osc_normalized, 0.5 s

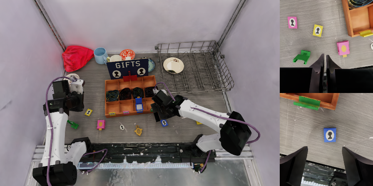R 181 -125 93, 34 11 -93, 33 -95 1, 66. L 208 317 193, 56 -8 -82, -16 -99 -1, 0. Camera -167 -5 978, 50 1 -87, -1 -100 -2

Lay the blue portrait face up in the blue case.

[-0.047, -0.055, -0.110, 0.004, -0.021, 0.022, -0.56, 0.000, 0.000, 0.000, 0.000, 0.000, 0.000, 1.00]
